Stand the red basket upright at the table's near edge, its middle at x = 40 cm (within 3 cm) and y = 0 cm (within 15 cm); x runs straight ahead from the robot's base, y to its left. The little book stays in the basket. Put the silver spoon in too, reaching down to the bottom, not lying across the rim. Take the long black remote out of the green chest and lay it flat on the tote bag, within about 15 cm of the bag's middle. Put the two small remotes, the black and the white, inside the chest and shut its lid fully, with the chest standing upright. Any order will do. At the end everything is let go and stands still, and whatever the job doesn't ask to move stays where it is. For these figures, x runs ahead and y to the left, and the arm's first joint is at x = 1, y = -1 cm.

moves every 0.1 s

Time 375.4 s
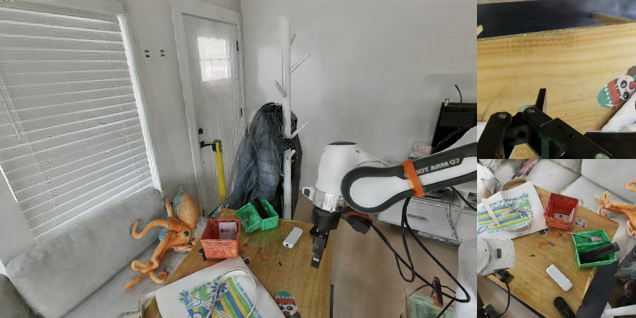C521 R548633379484598487457481412088e658537328

R495500514501503500462
R490499528502506499462
R481499552503512499465
R474498573504516497474
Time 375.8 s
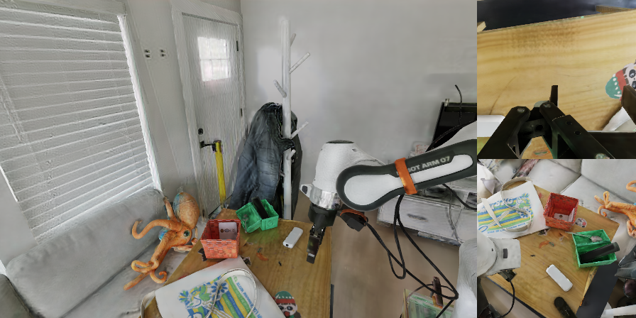C521 R546633385482598489452482414062e654535330

R469499587505519496484
R466500593505519495493
R464502594505520495500
R464502594505520495500
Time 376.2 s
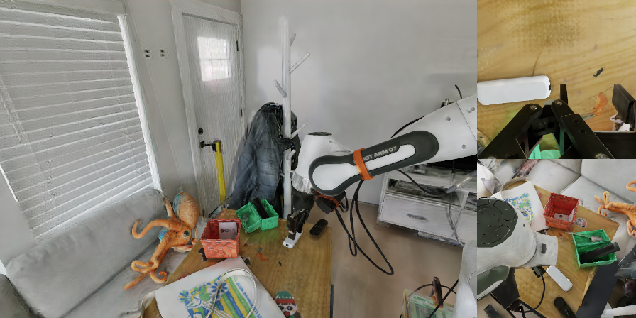C521 R538632409483598496437486424050e638533339

R464501594505520495500
R464500594505520495500
R464500594505520496500
R464500595505520496500
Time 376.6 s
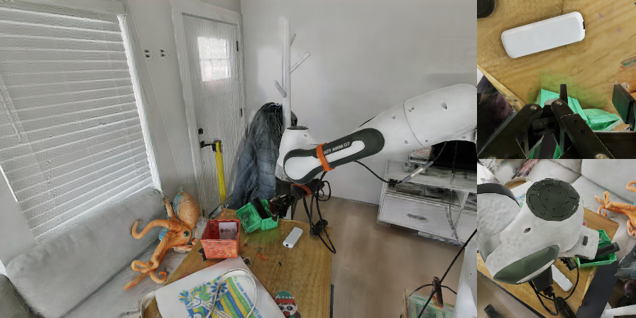C521 R528632434485599504423491437050e621534351

R464500595505520495500
R465500594505520495500
R465500593505520495500
R465499593505520495500
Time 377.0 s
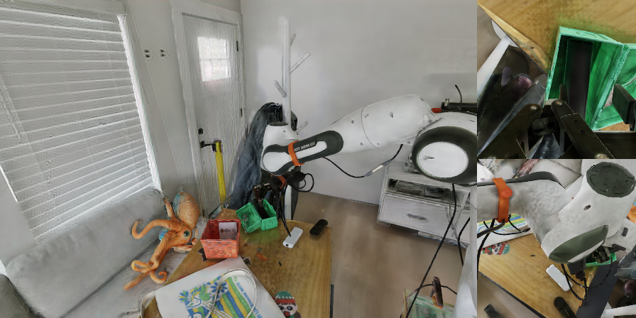C521 R518632459488599511412495453050e605542364

R470499581504517495500
R475499570503515495500
R483499547502510496500
R489498529501506497500
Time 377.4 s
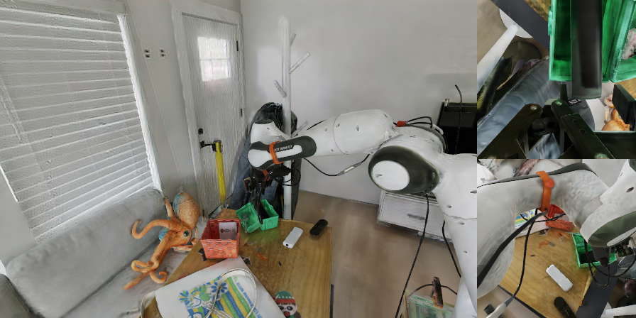C521 R512633477492598515407498464050e594552374

R495497516501503497500
R498496509501502498500
R501495506
R502496505
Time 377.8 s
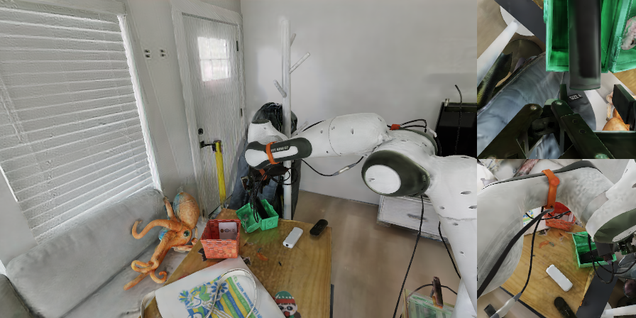C521 R510632479493598516406499466050e592554376

R502497504
R502499503
R501501502
R500502501
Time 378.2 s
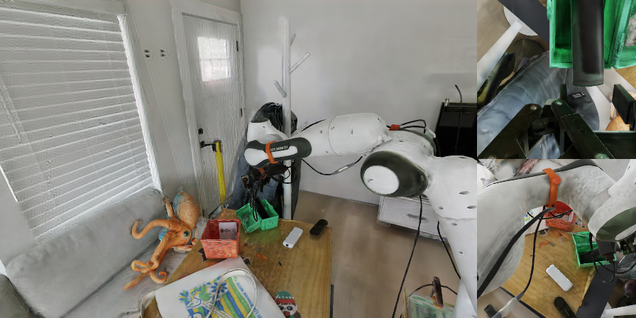C521 R511632480494598517406500467050e592555376

hold
hold
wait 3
R499506499499498500500
R498513499499496500500
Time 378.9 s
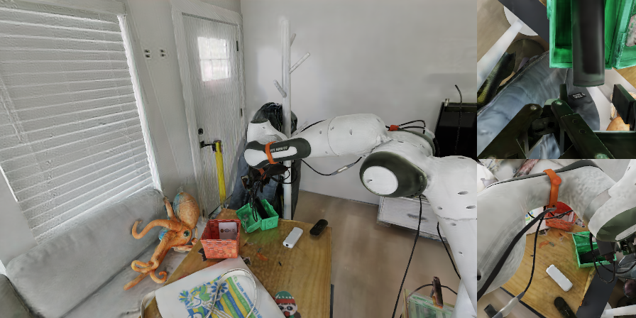C521 R511632480495598517406501467050e591556377

R497521500499496500500
R496526501500496501500
R496524502500496501500
R496521502500496502500
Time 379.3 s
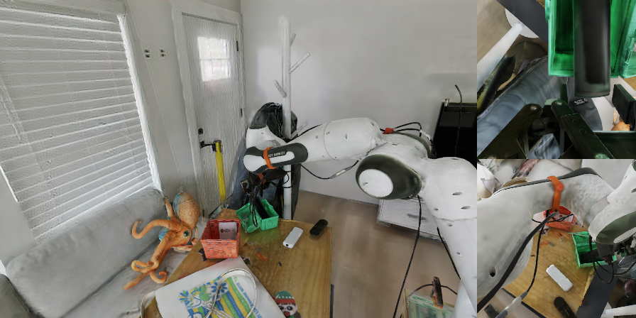C521 R510638480496599516406502466050e590557378

R497513500500496502500
R497507500500496502500
R498503499500496503500
R497501498500496503500
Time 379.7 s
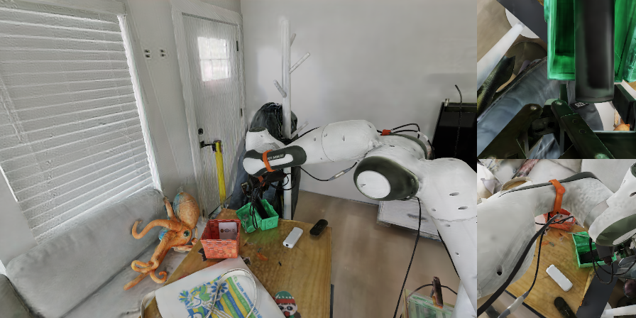C521 R510641481497599516406502466050e589558378

R498501498500496503460
R498501498500496503460
R499502497500497502460
R500501496499498502462
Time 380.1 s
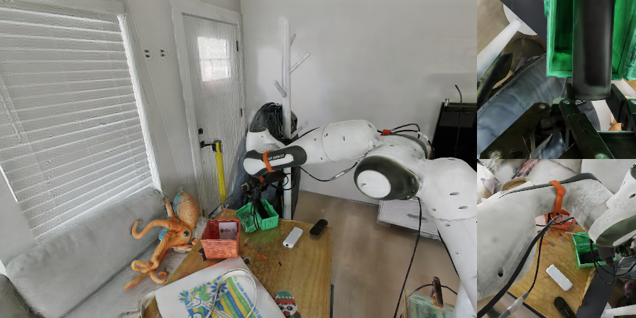C521 R510641481495598517407501464038e589558378

R500501495499499501462
R500501496499500501462
R501501496
R500500497
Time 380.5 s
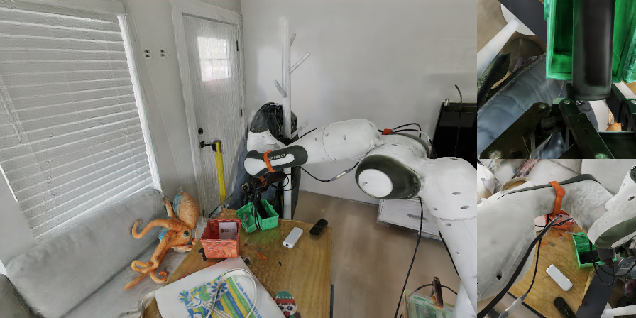C521 R510641481494598516407500463038e590558378

R500500498
hold
R499493501
R498487502
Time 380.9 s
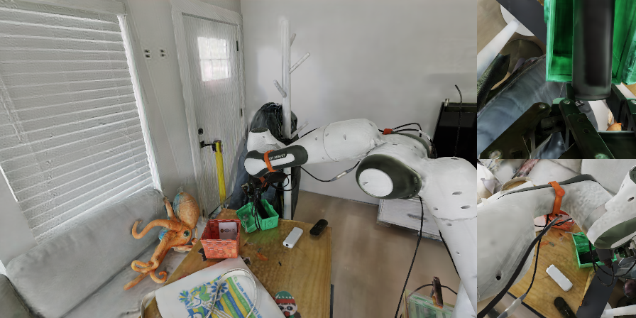C521 R510641480494599516407500463038e590557378

R498473502502500501490
R498461503504500501490
R499450503506500502490
R500445502507500501490
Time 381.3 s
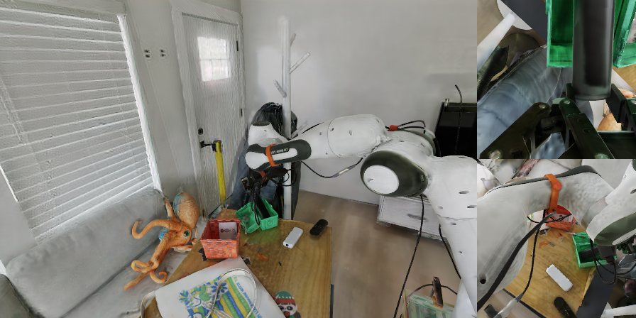C521 R509632481490598519407497463038e592555376

R502451502507500500490
R504460502507501499490
R506476502505501497490
R508488503503502496490
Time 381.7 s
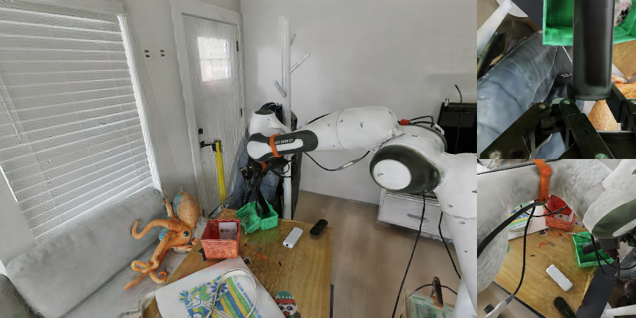C521 R507621480486596523408496461038e595551373

R508495504502502496490
R508498504502502496490
R507497504502502496490
R507496504502502496490
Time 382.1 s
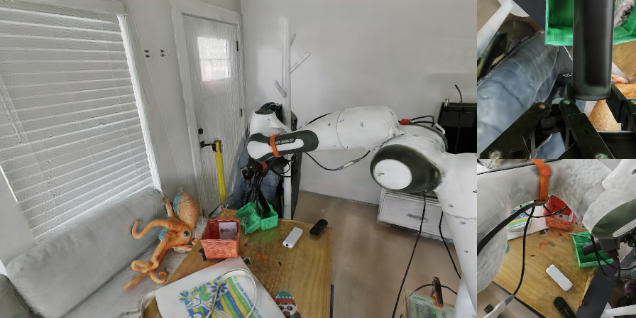C521 R508621481487596524408497461038e595551373

R505496503502502496490
R503496502501502498490
R500496501
R499497501
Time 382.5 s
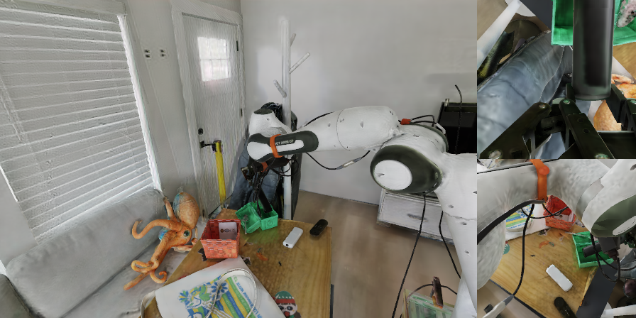C521 R510620481490596525407500462038e595551373

R499498502
R499500502
hold
R499501501
R499502501
R499502501
R499502501
R499502501
R499502501
R499501501
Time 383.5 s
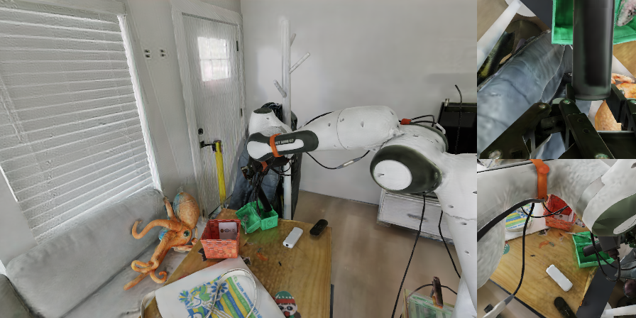C521 R510620481490596525407500463038e595551373

hold
hold
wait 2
R497499487499503500490
R495499473497507500490
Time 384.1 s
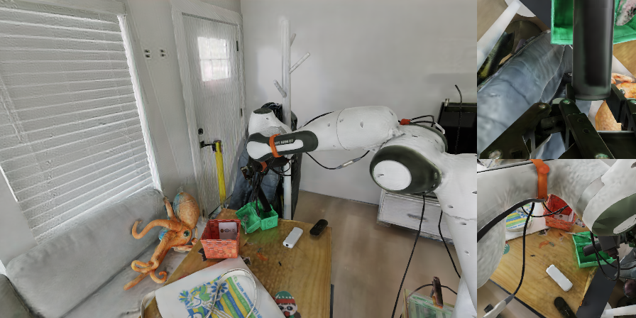C521 R509620480490596525407499465038e594551372

R492497448493512500490
R491495428491515500490
R493492414489517501490
R496491408489518501490
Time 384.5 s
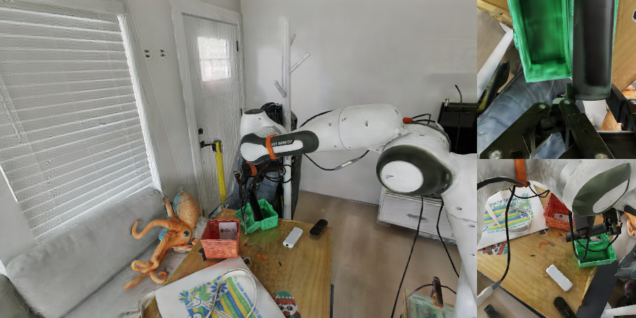C521 R503619463493598518402497479038e594548367

R500493407488519501490
R501496407488519501490
R502503408487520501490
R501509408487520502490
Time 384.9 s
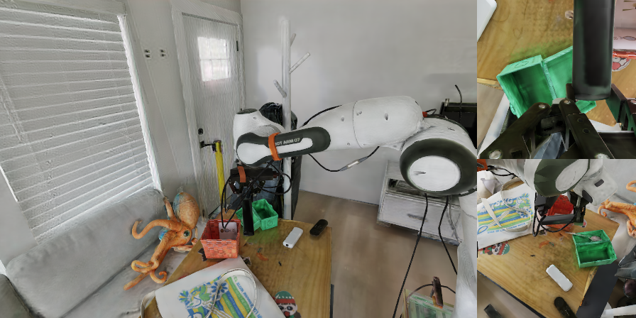C521 R499618438496600509400496500038e598543359

R500518409486520502490
R499525409485520503490
R499531410485520503490
R498534412486520503490
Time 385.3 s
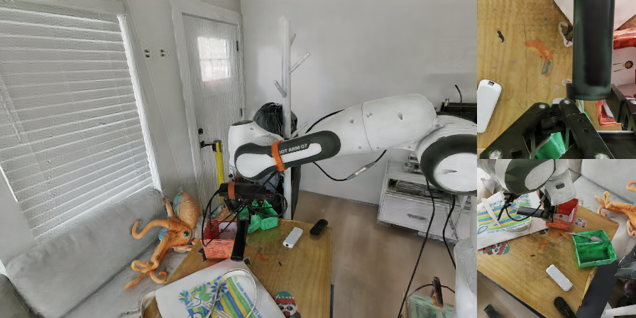C521 R496625414496600497402497520038e601541354

R497535414487520504490
R497535414487520504490
R498535416487520504490
R499534418487520504490
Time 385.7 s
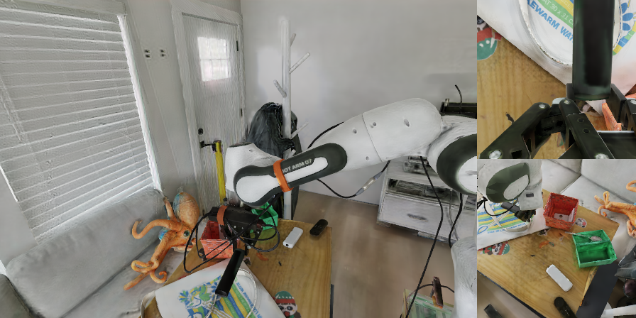C521 R493637391494599487408500539038e602540350

R502536437490516504490
R505537454492512504490
R508536474495508503490
R508534486497506503490
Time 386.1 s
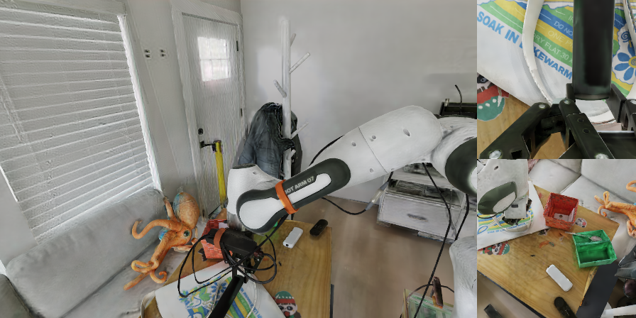C521 R492648378491598482412501548038e601539348

R506527491498504503490
R504522492498503503490
R502513492498502502490
R502506492498502502490
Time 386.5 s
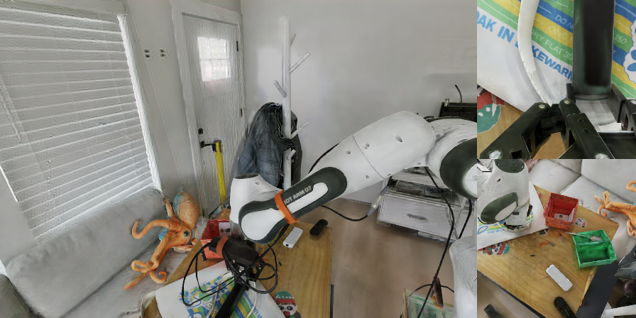C521 R493654378491598482413501549038e600540349

R501502492498501503490
R501502492498501503490
R502502492498501503514
R502502492498501502512
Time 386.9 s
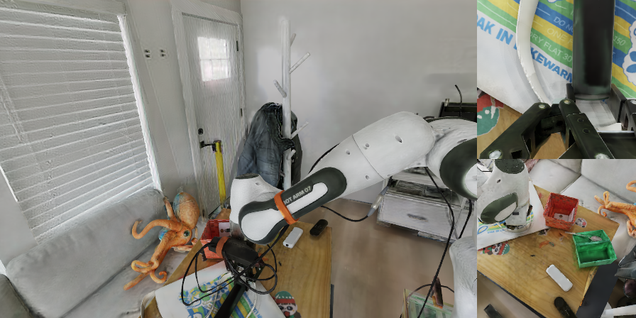C521 R493654378490598481413501550041e600540349

R503501493498501502512
R504501494498500501507
R505500496
R505500498
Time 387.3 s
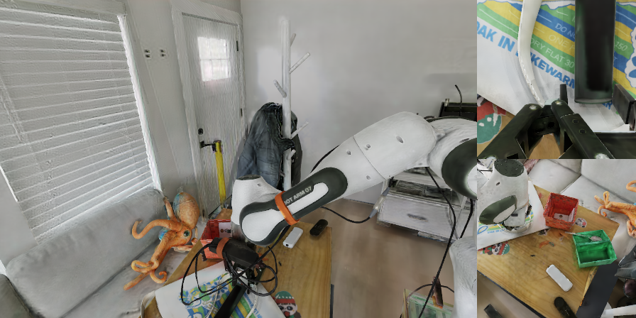C521 R493655376489597480414500551050e600540348

R504499499
R502499500
R501500501
hold
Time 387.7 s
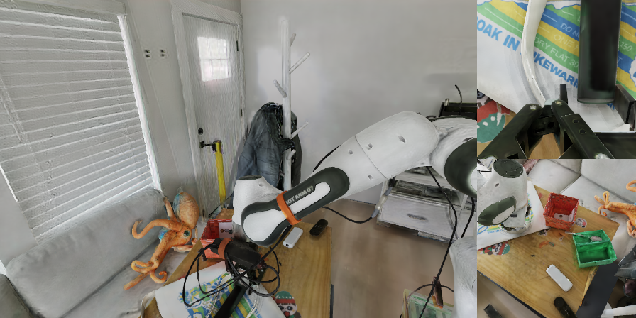C521 R493655376489597480414500550050e601540348

hold
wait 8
R499490500
R499482500
R504469505501500500500
